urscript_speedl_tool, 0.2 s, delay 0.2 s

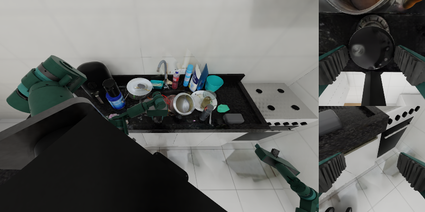R 702 747 142, 41 66 63, 83 1 -55, 80. L -19 769 392, 0 100 0, 100 0 1, 70. Base. Head 34 56. Camera 846, -1 83 56, 100 1 0

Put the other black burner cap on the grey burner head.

speedl(in_tool([0.000, 0.000, 0.000, 0.00, 0.00, 0.00]), a=5) # right
rq_move(0) # right
speedl(in_tool([0.013, 0.011, 0.062, -0.01, -0.01, 0.01]), a=5) # left
rq_move(50) # left
set_base([0.000, 0.000, 0.00])
set_head([0.00, 0.00])
